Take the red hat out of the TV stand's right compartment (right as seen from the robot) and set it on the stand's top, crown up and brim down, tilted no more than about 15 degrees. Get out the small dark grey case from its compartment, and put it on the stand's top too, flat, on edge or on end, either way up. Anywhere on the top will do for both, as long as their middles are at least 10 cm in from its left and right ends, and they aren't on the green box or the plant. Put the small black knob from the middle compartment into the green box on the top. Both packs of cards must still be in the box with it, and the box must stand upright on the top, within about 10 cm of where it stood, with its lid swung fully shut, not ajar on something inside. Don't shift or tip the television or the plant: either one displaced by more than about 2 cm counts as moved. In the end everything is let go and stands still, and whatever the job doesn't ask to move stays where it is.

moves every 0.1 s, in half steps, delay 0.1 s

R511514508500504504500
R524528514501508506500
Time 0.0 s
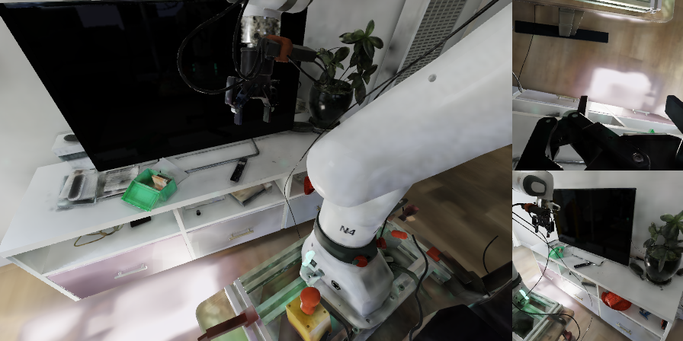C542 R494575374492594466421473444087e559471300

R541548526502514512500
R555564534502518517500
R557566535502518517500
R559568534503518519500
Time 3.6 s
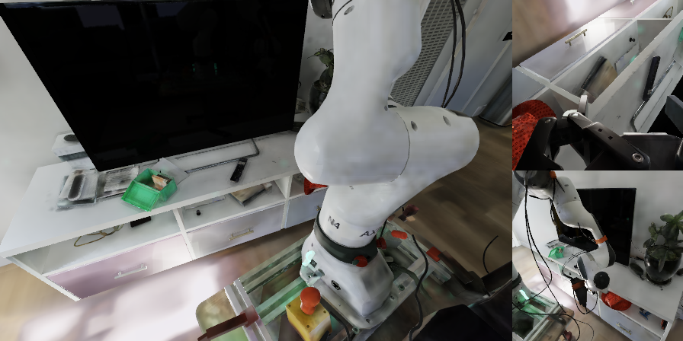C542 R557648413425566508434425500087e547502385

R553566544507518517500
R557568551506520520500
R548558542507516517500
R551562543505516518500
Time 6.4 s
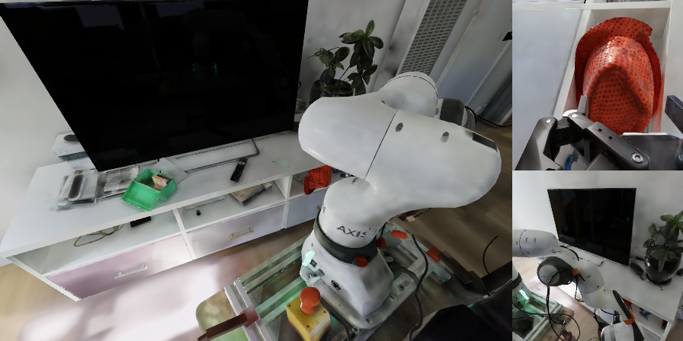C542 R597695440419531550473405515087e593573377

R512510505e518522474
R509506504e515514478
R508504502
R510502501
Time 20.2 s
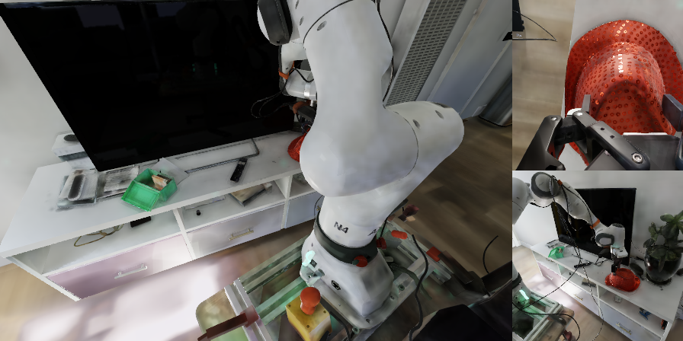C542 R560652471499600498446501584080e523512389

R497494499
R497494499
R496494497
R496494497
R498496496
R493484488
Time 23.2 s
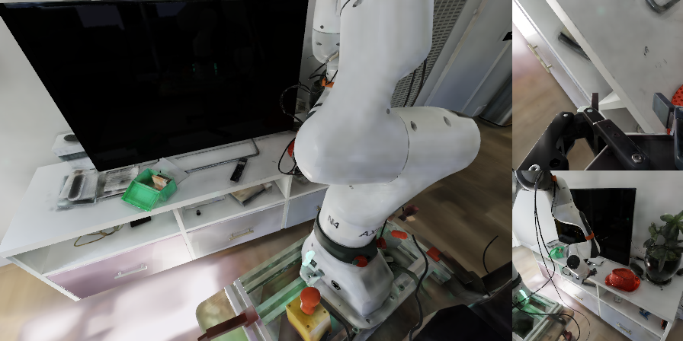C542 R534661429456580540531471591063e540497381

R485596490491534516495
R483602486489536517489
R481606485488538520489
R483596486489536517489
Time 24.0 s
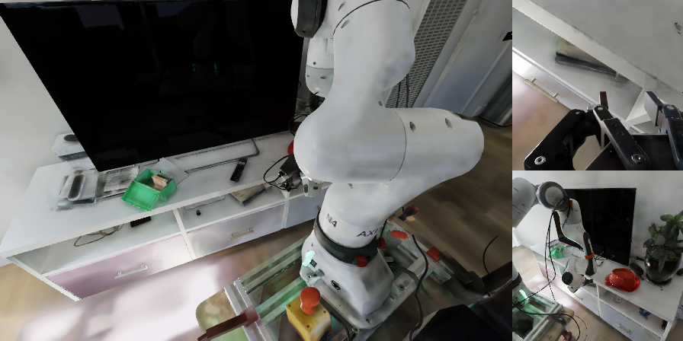C542 R525681426454573551562484577047e542517393

R492596498502540521500
R491598505509546525500
R494604506512548527500
R496606505514546526500
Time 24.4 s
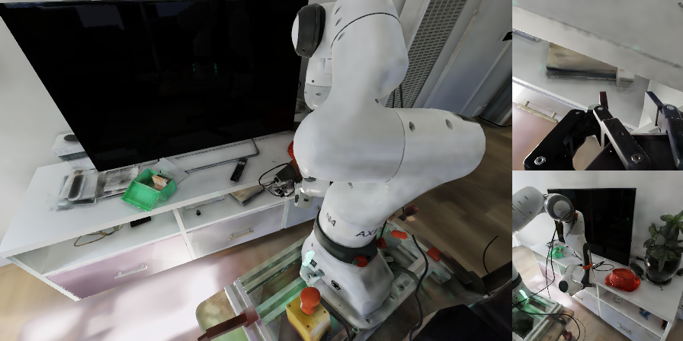C542 R521690429456565563576489564047e545529397

R501602502513544525500
R504590498509536518500e563626503
R504580495508530514500e565612494
R505570497506526511500
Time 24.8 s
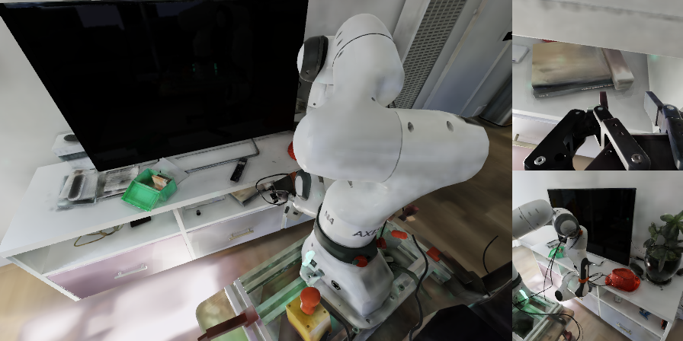C542 R519699431462553576588494548047e551545399

R509562495505524509500
R506560490502520508500e549580485
R501556486501516506500e543574483
R500554484501516506500
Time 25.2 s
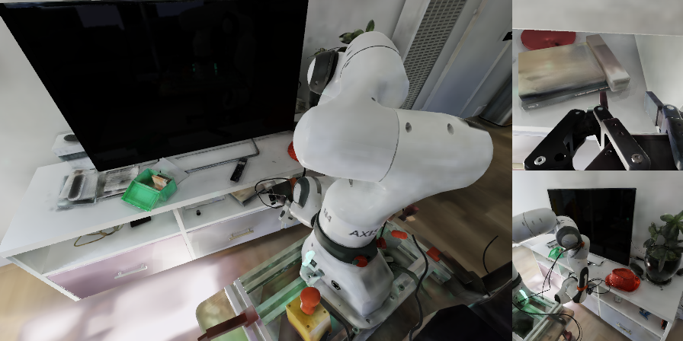C542 R519703434467547582592497539047e558554398

R499552482501514506500
R498552479501514506500
R496548475498510505500e527558483
R495542473497506504500e524548485
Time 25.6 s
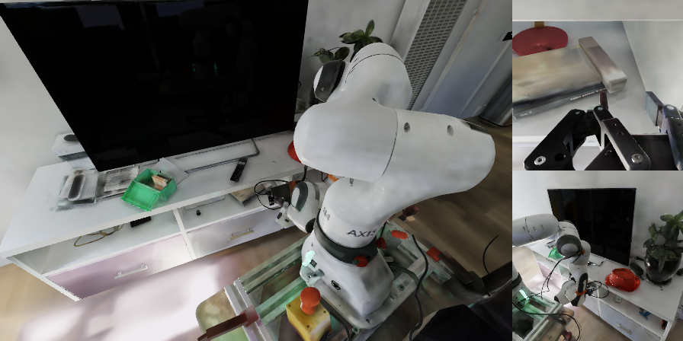C542 R520705435471543586595499533047e563560396

R499538473495504503500
R501534472
R497530470494500501500
R493530470494498501500
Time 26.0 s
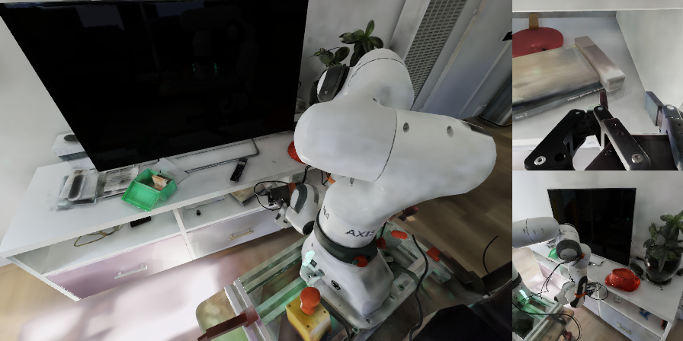C542 R520707436473542587596499530047e565563395

R491528471494498501500
R496522480
R499514489
R504506498
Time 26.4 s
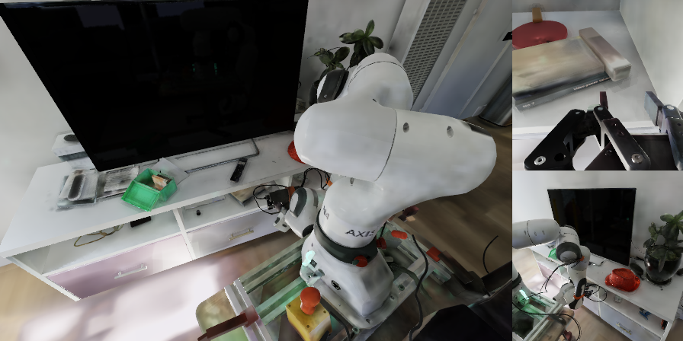C542 R519710432473543586595500530047e565565394

R504500503
R502496504
R501496502
R500496500
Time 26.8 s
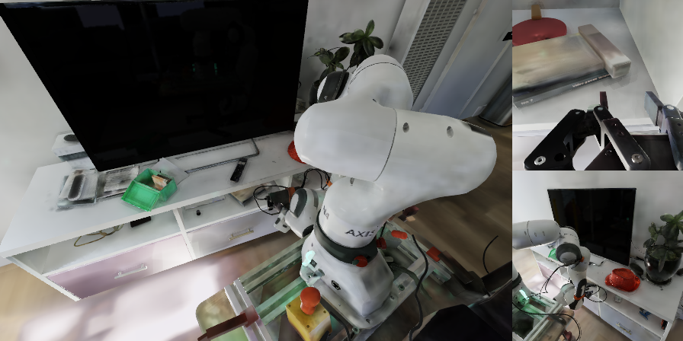C542 R519711432473544586595500530047e565566394

R500494500
R500494500
R500494500
R500494500
R500494500
R499496498
R498496496
R498496496
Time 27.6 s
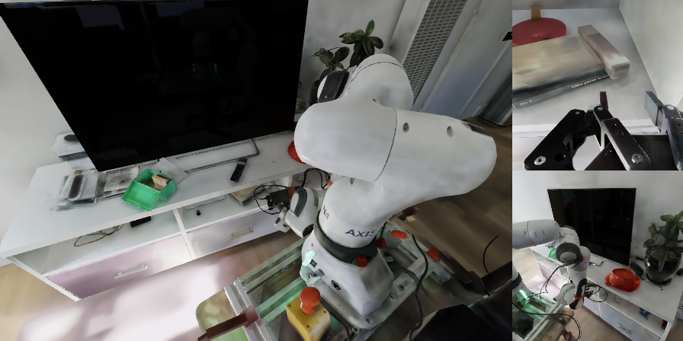C542 R519711432473544586595500530047e565566394

R498498496
hold
hold
hold
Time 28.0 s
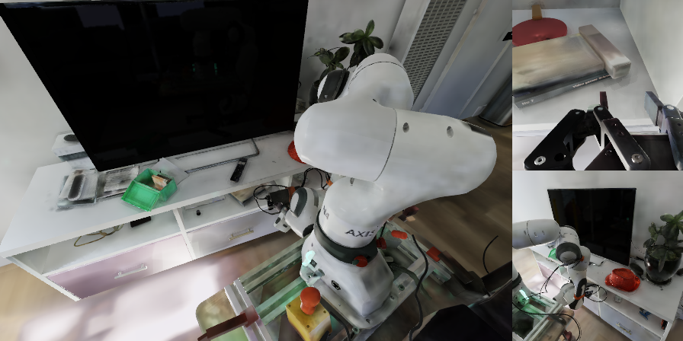C542 R519710432473544585595500530047e565565394

hold
R495500516504500500500
R488498532508502502500
R478498560514504504515
R469498582519506506515e497540490
R471502577518506504512e499544489
R473514572516506505500
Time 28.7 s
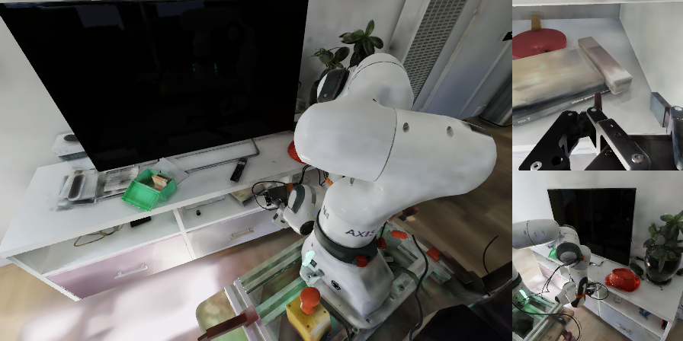C542 R517708439472540588595500530060e565566394

R479524559514506504500
R483528552513506502500
R485528544510506501500
R487530539507504501500
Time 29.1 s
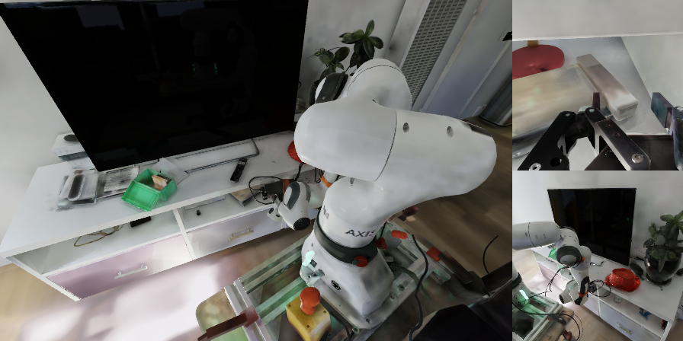C542 R513707448473534590596501528061e564569394

R488532532507504501500e497548486
R490532528e497546486
R493532524
R495530521
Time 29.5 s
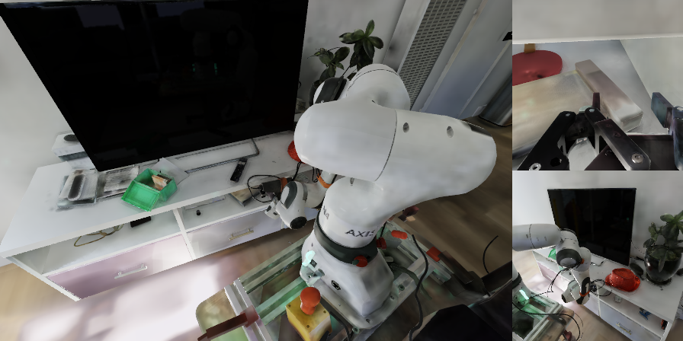C542 R512708453474531591596501527061e563572393

R495530521
R494530519
R495528516
R497526511
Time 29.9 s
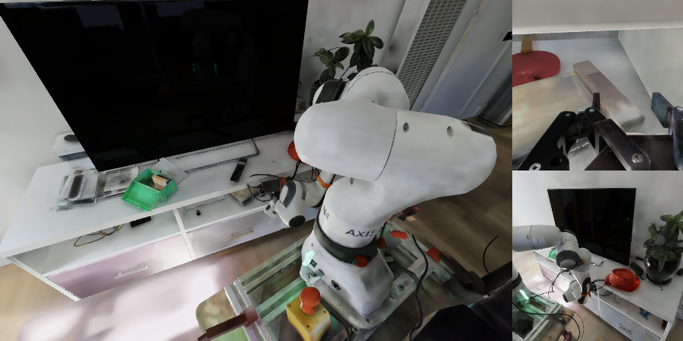C542 R511709455474531592596501527061e563573393

R497526506
R496524502
R496522502
R496520502
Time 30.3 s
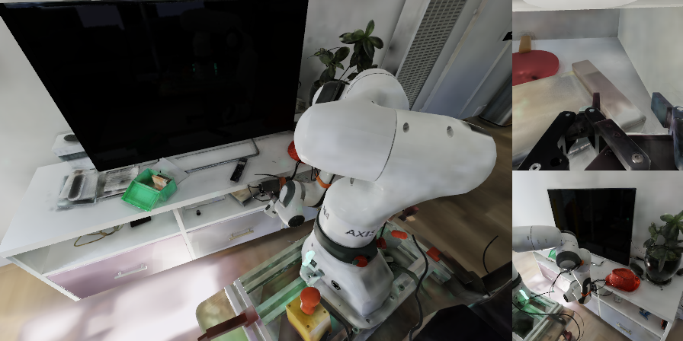C542 R511710456474531592596500527061e562575393

R496514502
R498508501
hold
hold
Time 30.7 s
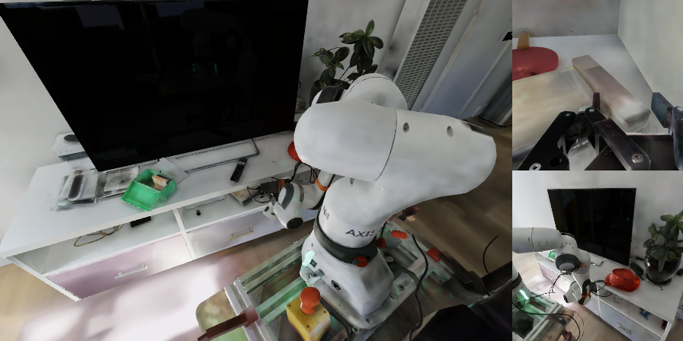C542 R511713456475530592597501526061e562577392

R501496502
R500494500
R502496499
R502496499
R502496499
R502496499
R502496499
R502496499
R502496499
R502496499
R501496497
R501496497
R501498497
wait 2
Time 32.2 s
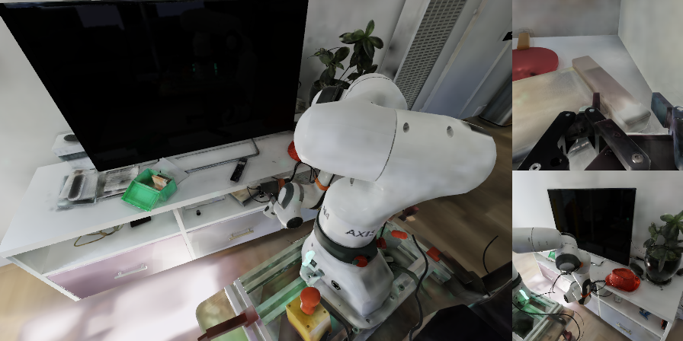C542 R511713456475530592596500526061e562577392

hold
hold
hold
R502500499500500500460
R502500499500500500460
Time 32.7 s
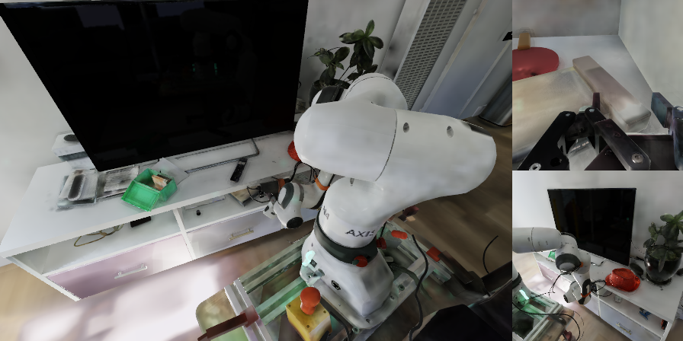C542 R511713456475530592596500527060e562577392

R502500499500500500460
R502500499500500500460
R500500500500500500460
R500500500500500500463
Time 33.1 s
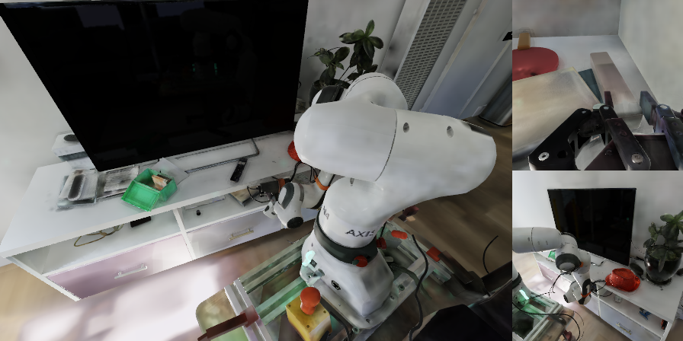C542 R511712456475530592596500527037e562577392

R500500500500500500463
R500500500500500500463
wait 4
R502496499
R501492497500502500490
R506488490500508500490
R511482483500514500490
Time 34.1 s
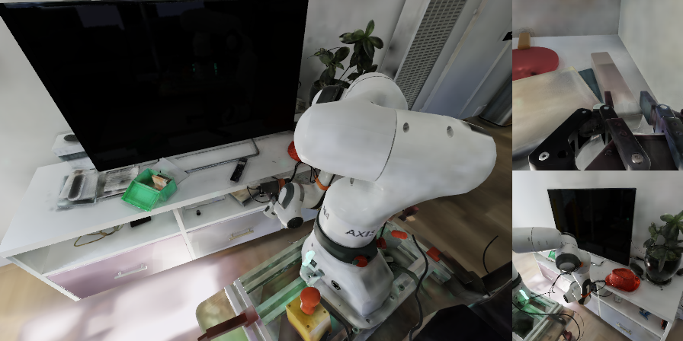C542 R511712456475531592596500527036e562577392

R521482471502524499490
R527484465502532499490
R524488469502528499490e538514482
R523492472502528499490e540522478
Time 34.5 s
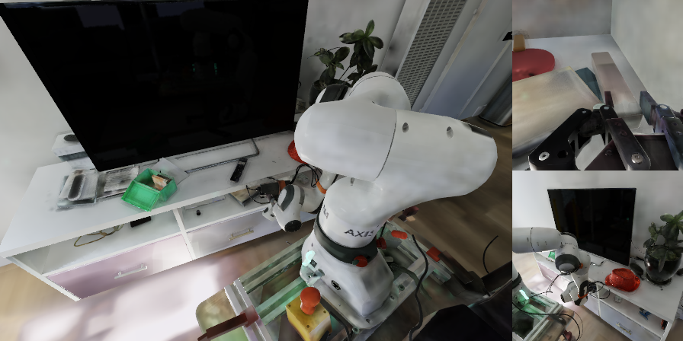C542 R513711451481531593598501520036e565576391

R524498478502528499490
R525502480504528498490
R522506481503524496490
R517510484503522496490
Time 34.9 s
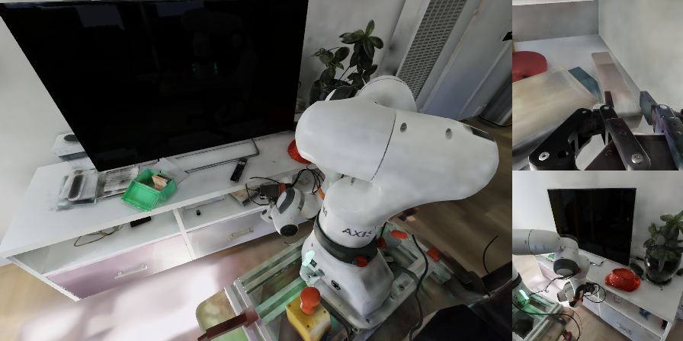C542 R515709447489531594599501511036e569577389

R514514488501520497490e517536477
R513514491501520497490e516536475
R513514495501516497490
R514516497503514496490
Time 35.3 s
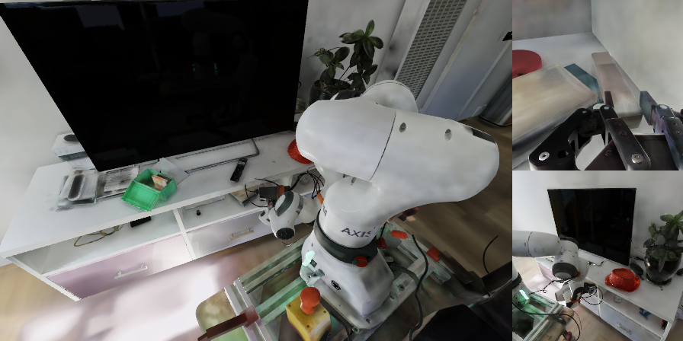C542 R516710445494531595600501506036e571580388

R512514501504512498490
R507510505504510498490
R506510506504508498490
R506510506504508498490
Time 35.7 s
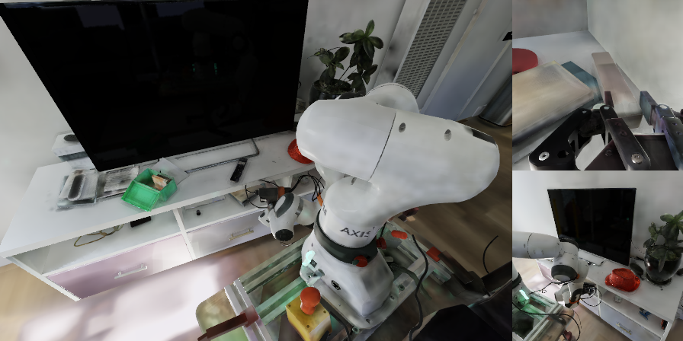C542 R517711444496532595600501504036e572581387

R507510508504508498490
R507510508504508498490
R504510507504508498490
R502510504501506497490
R501506502
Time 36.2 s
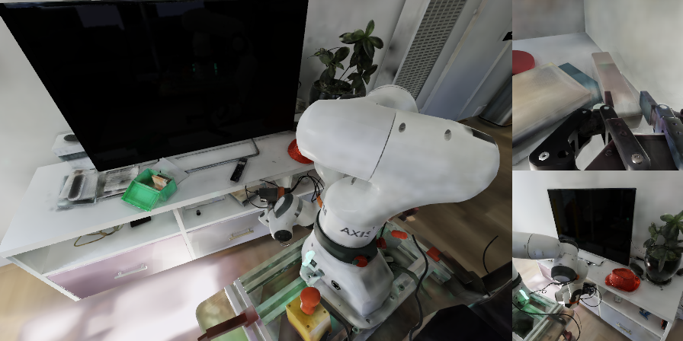C542 R517712445498530595600501502036e572582386

hold
hold
hold
hold
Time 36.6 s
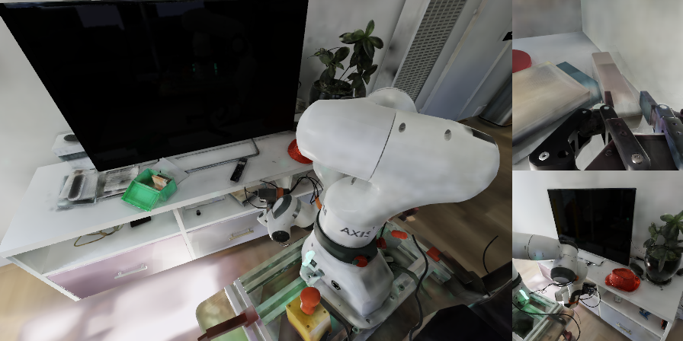C542 R517712445500530595600500500036e571584386

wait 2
R499496498
R499494498500496500490
R496492497500490500490
R495490496498484501490
R493490495498476501490
R490490494498470501490
R489492492499468503490
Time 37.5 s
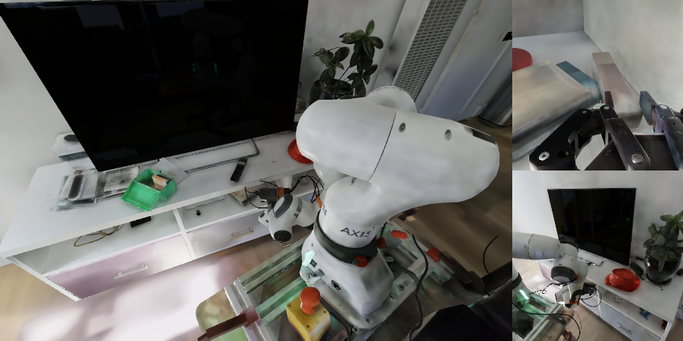C542 R518712445497530595600498504036e571583386

R487496489498470505490
R487498489498476505490
R485500490498482505490
R485500490498486505490
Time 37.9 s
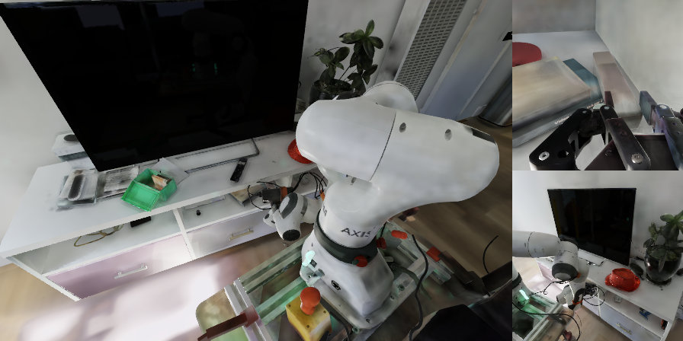C542 R518712445488530595599497513036e571580387

R485500490499488507490
R486500491498488508514
R487500493498490508511
R489500492499490507511
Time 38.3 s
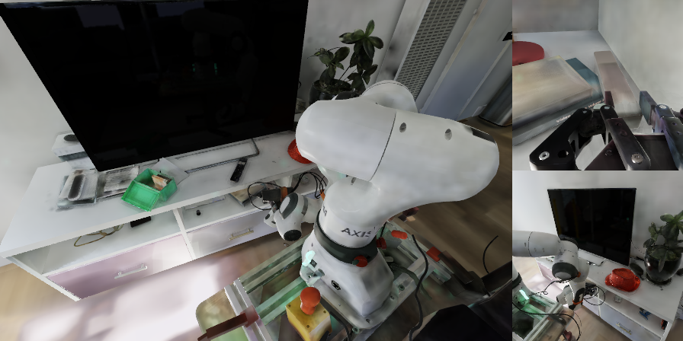C542 R517712445487530594599497515038e571580388

R491498496498492505506
R496498500499494503500
R498496501
R499496503
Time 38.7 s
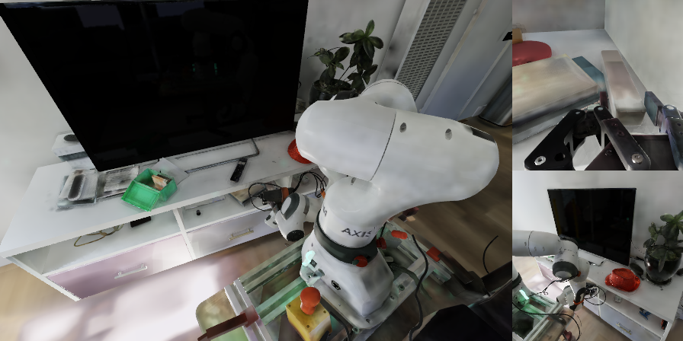C542 R516713444482531594598500519047e571580388

hold
hold
hold
hold
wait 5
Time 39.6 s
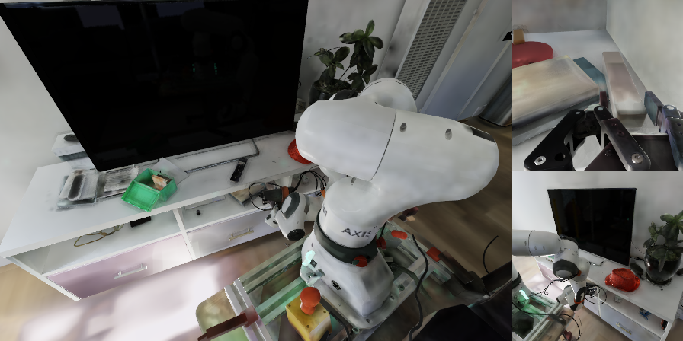C542 R516712444481531593598500519047e570579388

hold
R501502502497500499500
R502506504
R502512508489498497500
R500518513485496497500
R501522520482494496500
R503522526481496494500
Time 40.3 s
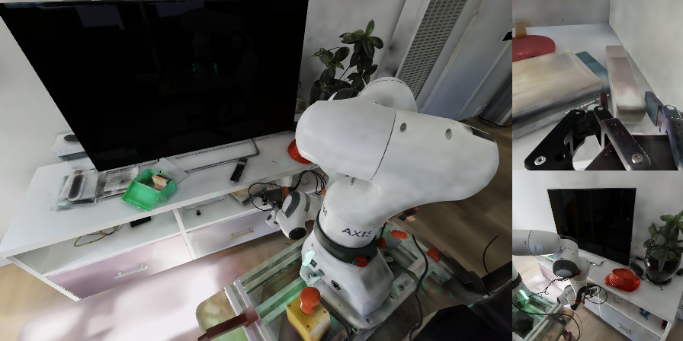C542 R516714444479535591598500522047e570578389

R500520525482498496500
R496518522485498497500
R493514517490500499500
R496510514493502499500
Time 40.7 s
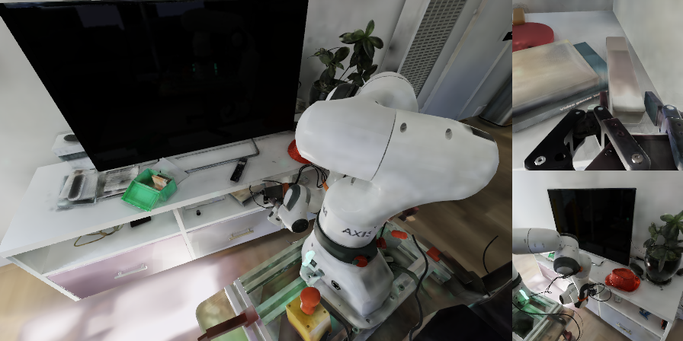C542 R516716446477542588597500525047e570575390

R497510511
R499508510
R499508510
R499508512
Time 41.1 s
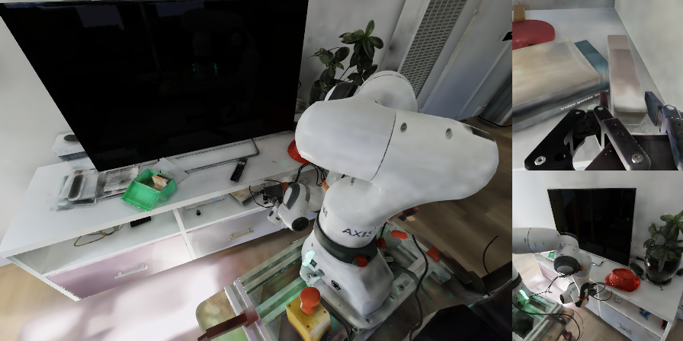C542 R516717446477543587597500525047e569574390

R497506511498502501460
R498504508500502500460
R497504504500500500460
R500502500500500500465
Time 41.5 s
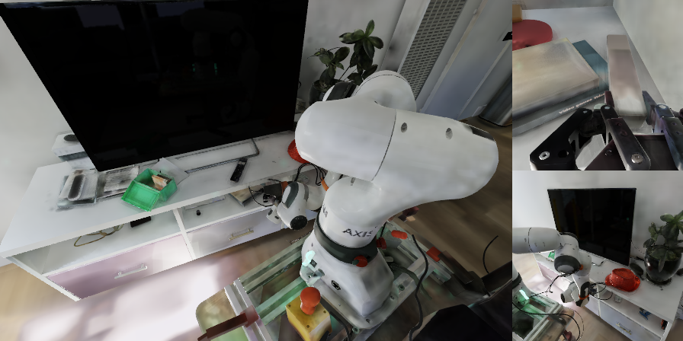C542 R516717447478544587597500524035e568574391

R501502497500500500465
R503502496500500500465
R503502496
R503502496
R503502496
R503502496
R503494494
R504484491
R503468485
R505454479
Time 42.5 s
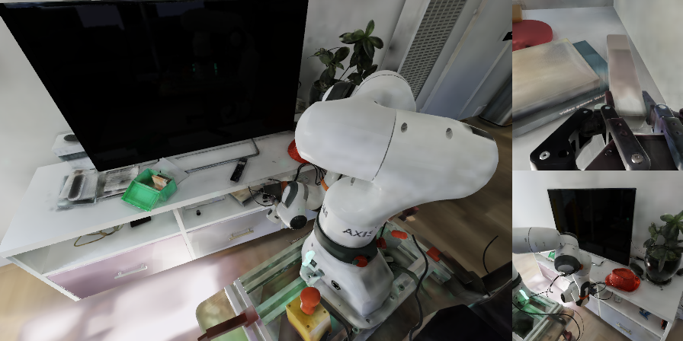C542 R515717447478544587597500524035e568574391

R506444478
R508438485
R507444492
R504452495e527468499
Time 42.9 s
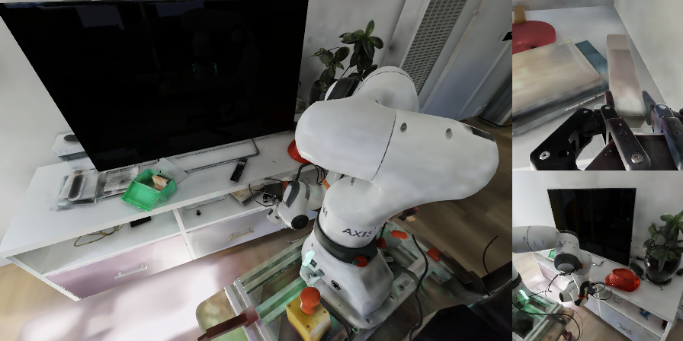C542 R516714444477546586597502524035e570571391

R502462499505500497490e521478498
R502468499505500497490
R501470502505500497490
R501470502505500497490
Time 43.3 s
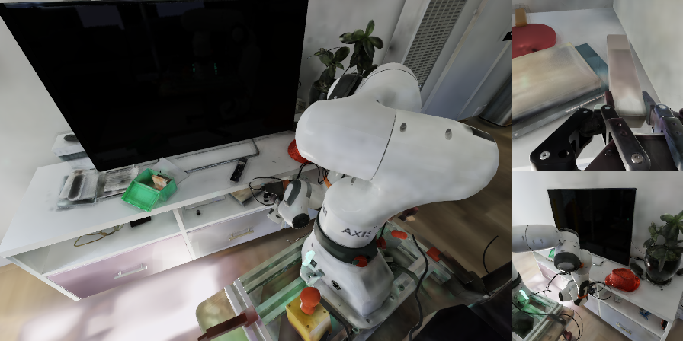C542 R516712444478546586597502524035e571569391

R499474503505500497490
R501480502
R501488502
R500496500
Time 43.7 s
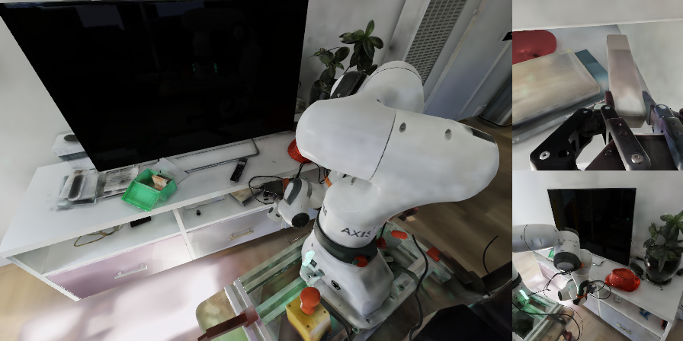C542 R516709444479545587597500524035e573568391

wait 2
R498504501
R498504501
R498504501
R498504501
R498504501
R498504501
R498504501
R498504501
R498504501
R498504501
R498504501
R498504501
R498504501
R499498489500494500490
R498492476500486500490
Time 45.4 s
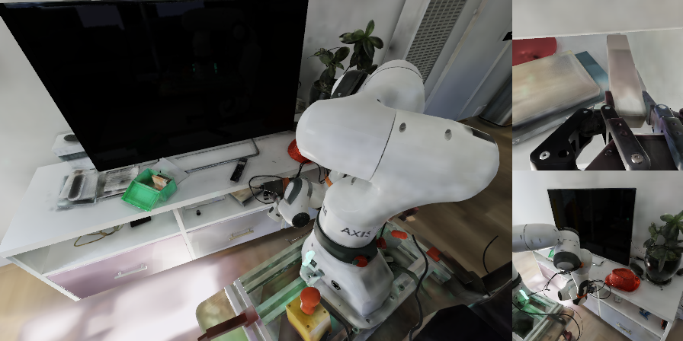C542 R516708444478544587597500524035e573567391

R499482455500474500490
R500472436498464501490
R500466428496456502490
R499460430496450500490
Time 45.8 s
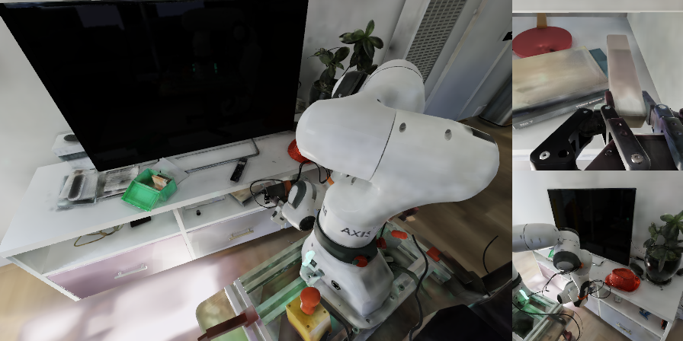C542 R514708438467542585593499537035e574567391

R495462437493446499490
R489466442493444499490
R485470447493442499490
R481472449492442498490e449440528
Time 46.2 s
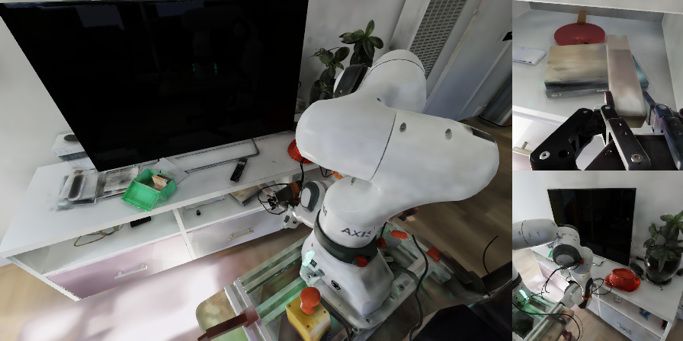C542 R514705430446541573580499560035e574561392

R483476448492442498490e446444527
R483478448494442497490
R490476448494444497490
R500476450493444495490
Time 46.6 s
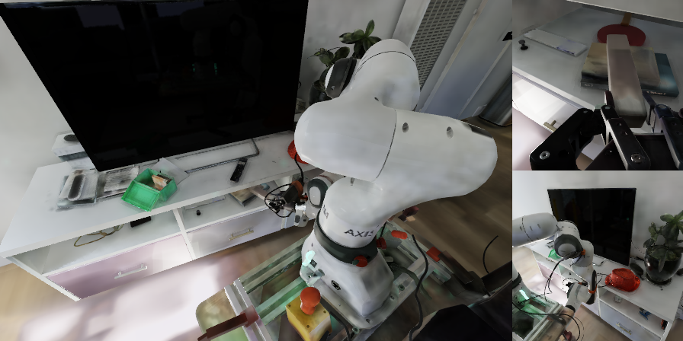C542 R510703422427541554559499581035e569556395

R515472451493446495490
R526466452494446494490
R532460453495446496490
R534454454495448496490
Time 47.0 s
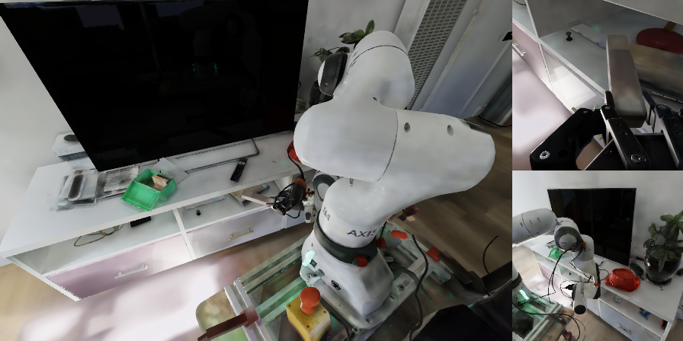C542 R511700413414542530533499594035e564552396

R530434463496456497490
R528416471496464497490
R523382483497476499490
R519354490497486499490
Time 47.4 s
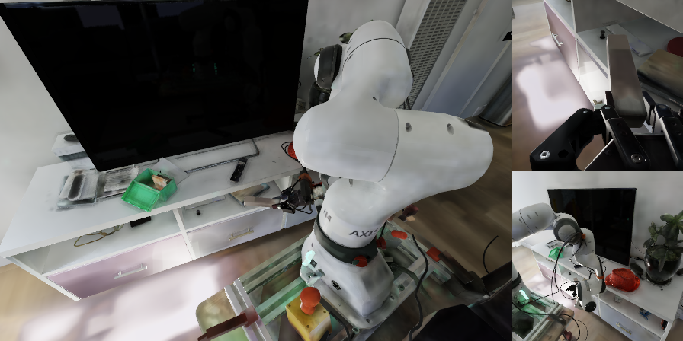C542 R515694408410543509510499599034e561545397

R518332499
R519320506496502497490
R515358503
R517376523496512497490
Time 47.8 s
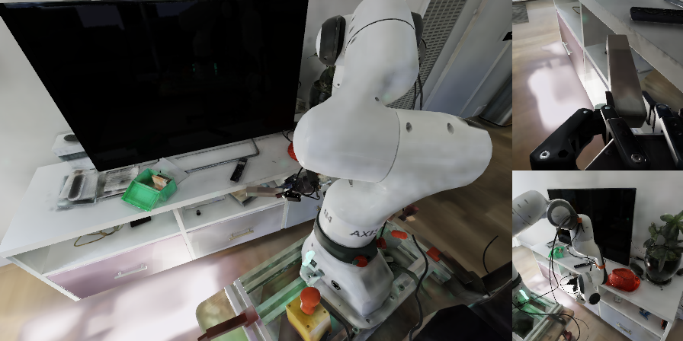C542 R518676409410543505505499600034e559530395

R517394541497518499490
R521422564497526499490
R524442582497534499490
R526458595498540501490
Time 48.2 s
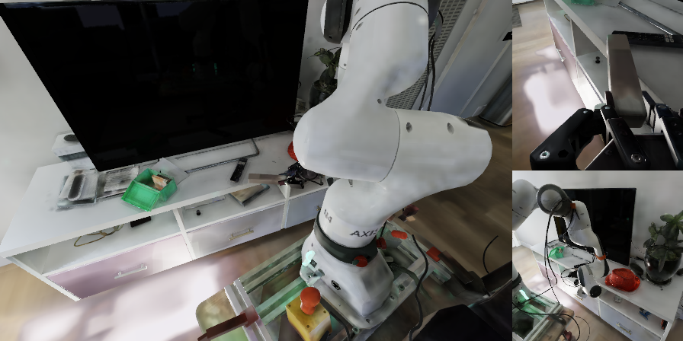C542 R520664416411544510511500599034e558518392

R522472570498532501490
R525480575500532500490
R526486586500534500490
R528488603500538500490
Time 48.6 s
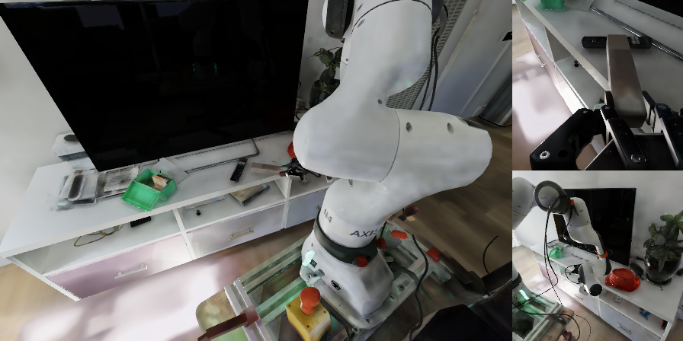C542 R523661426413544521524500597034e559515391

R522490583500532500490
R521504577500530500490
R522514570497528499490
R523522567497526499490
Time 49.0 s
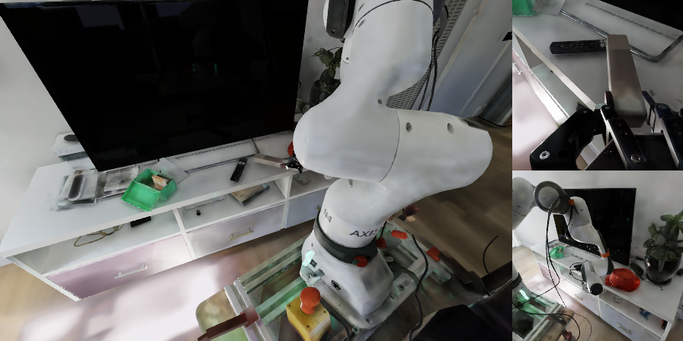C542 R525660436416543532536500593034e559516391

R520532553497522499490
R515536540498518501490
R513536529498514501490
R512534526500512500490
